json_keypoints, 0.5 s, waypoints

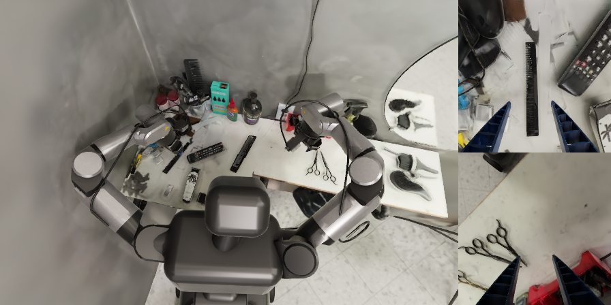R 437 -307 115, 3 -4 -100, 76 65 0, 46. L 414 248 54, 12 -7 -99, -50 -87 0, 57. Camera -104 -21 1075, 46 2 -89, 5 -100 0
{"right": {"points": [432.7, -301.9, 235.0, 411.6, -328.3, 115.3, 461.6, -285.6, 115.1]}, "left": {"points": [399.8, 257.2, 172.3, 395.0, 215.0, 53.6, 433.5, 281.6, 53.4]}}

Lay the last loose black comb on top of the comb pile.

{"right": {"points": [432.9, -301.7, 234.9, 411.0, -328.6, 115.2, 462.2, -285.2, 114.9]}, "left": {"points": [398.4, 256.7, 132.7, 395.7, 219.6, 13.8, 429.3, 277.7, 13.8]}}
